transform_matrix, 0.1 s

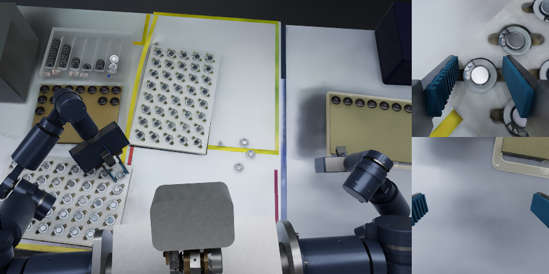R 308 -429 56, 29 0 -96, -2 -100 0, 91. L 332 241 14, -46 -33 -82, -57 82 -1, 39. Camera -47 -12 1155, 40 -2 -92, -6 -100 0
right matrix: 0.957 -0.016 0.291 0.308 -0.016 -1.000 0.000 -0.429 0.291 -0.005 -0.957 0.056; gripper: 0.091
left matrix: -0.679 -0.572 -0.460 0.332 -0.469 0.820 -0.329 0.241 0.566 -0.007 -0.825 0.014; gripper: 0.039

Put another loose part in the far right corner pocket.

right matrix: 0.957 -0.017 0.291 0.307 -0.018 -1.000 -0.002 -0.431 0.291 -0.004 -0.957 0.054
left matrix: -0.678 -0.574 -0.460 0.331 -0.470 0.819 -0.328 0.241 0.565 -0.006 -0.825 0.035; gripper: 0.038
